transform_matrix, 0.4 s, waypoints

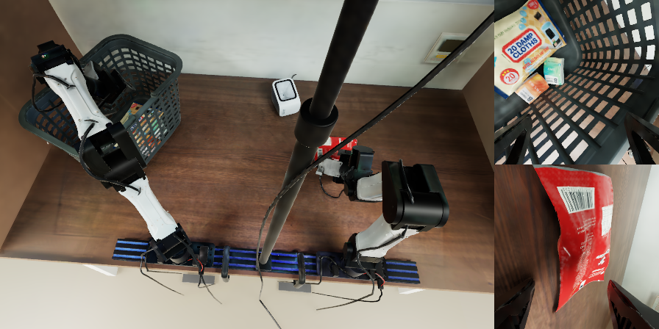R 355 -250 37, 78 -1 -62, 62 -3 78, 63. L 365 441 272, 50 -28 -82, 49 -69 53, 85. Camera -191 47 913, 50 3 -87, 7 -100 1
right matrix: 0.029 0.622 0.782 0.355 0.999 -0.031 -0.012 -0.250 0.017 0.782 -0.623 0.037; gripper: 0.063
left matrix: 0.716 0.490 0.498 0.365 0.667 -0.689 -0.282 0.441 0.205 0.534 -0.820 0.272; gripper: 0.085

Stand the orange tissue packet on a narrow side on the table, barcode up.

right matrix: 0.087 0.670 0.737 0.326 0.987 -0.157 0.026 -0.239 0.133 0.726 -0.675 0.119; gripper: 0.064
left matrix: 0.466 0.859 0.213 0.364 0.874 -0.408 -0.264 0.450 -0.140 0.309 -0.941 0.170; gripper: 0.086
